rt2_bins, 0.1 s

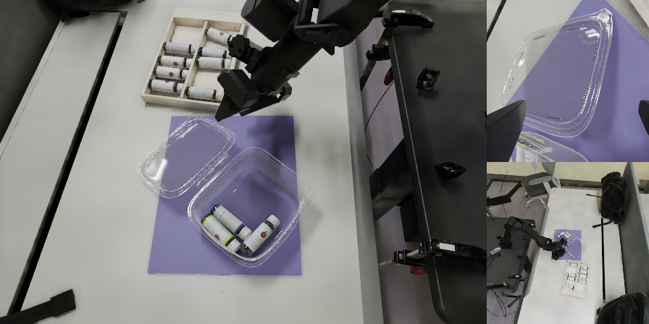R 490 -1 84, 64 31 -71, -43 -62 -66, 80. Camera 437 349 577, 5 -45 -89, -100 -7 -2

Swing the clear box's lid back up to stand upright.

0 131 130 125 128 128 129 18
